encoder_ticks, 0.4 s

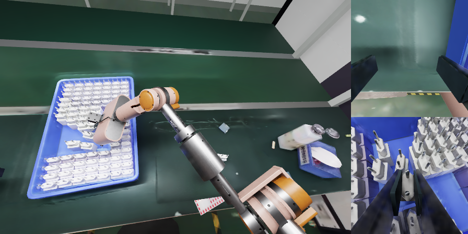R joints 155 -106 -122 -34 54 69 -51, 581 126 89, 14 64 -75, 98 -22 0, 13. L joints -115 -86 102 -111 -13 131 -19, 458 405 97, 3 -3 -100, 2 -100 3, 78. Camera 346 -63 572, 47 -17 -86, -13 -98 13
3813,844,658,1666,2659,2832,1468,13,743,1068,3206,790,1899,3542,1829,78

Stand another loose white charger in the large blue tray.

3808,842,659,1686,2665,2819,1452,0,743,1068,3206,790,1899,3542,1829,78
